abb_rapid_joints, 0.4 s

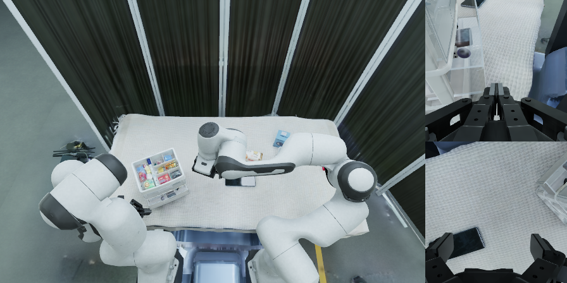R joints -60 64 110 -139 -58 98 -123, 337 16 254, 0 1 -100, 34 94 1, 85. L joints 3 6 52 -163 -48 112 126, 209 323 87, 22 -80 -56, -96 -28 2, 1. Camera -161 -24 1243, 56 3 -83, 3 -100 -2
T_ROB_R: MoveAbsJ [-59.8,64.3,110.3,-139.4,-58.2,97.5,-122.6], vmax, fine, tool0;
T_ROB_R: g_MoveTo 84.9;
T_ROB_L: MoveAbsJ [2.9,6.5,51.7,-162.8,-48.1,111.9,126.1], vmax, fine, tool0;
T_ROB_L: g_MoveTo 1.3;

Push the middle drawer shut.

T_ROB_R: MoveAbsJ [-59.4,63.6,110.3,-139.1,-58.3,97.3,-122.3], vmax, fine, tool0;
T_ROB_R: g_MoveTo 84.6;
T_ROB_L: MoveAbsJ [2.0,0.7,52.1,-165.0,-51.8,116.3,121.0], vmax, fine, tool0;
T_ROB_L: g_MoveTo 0.2;
